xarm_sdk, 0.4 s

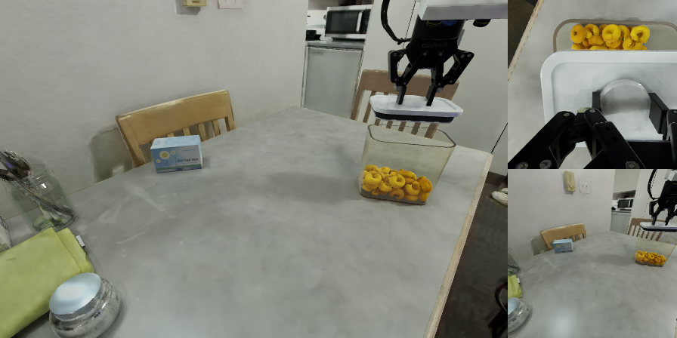R 488 -170 221, 0 0 -100, 87 49 0, 50. Camera 369 431 376, 60 -60 -53, -72 -70 -2
arm.set_servo_cartesian([487.8, -170.4, 220.9, 179.9, 0.0, 119.6])
arm.set_gripper_position(470)

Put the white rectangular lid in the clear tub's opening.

arm.set_servo_cartesian([486.1, -170.2, 221.6, 179.6, -0.1, 119.7])
arm.set_gripper_position(255)
